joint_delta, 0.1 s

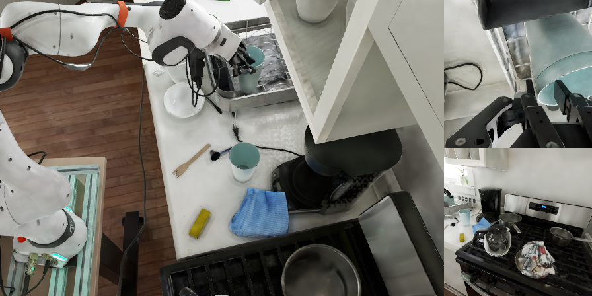R joints -74 -41 104 -112 40 153 17, 604 406 203, 60 10 -79, -1 99 12, 29. Camera 473 -337 1136, 3 45 -89, 100 -6 0

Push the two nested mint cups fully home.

R477480502530483448501499
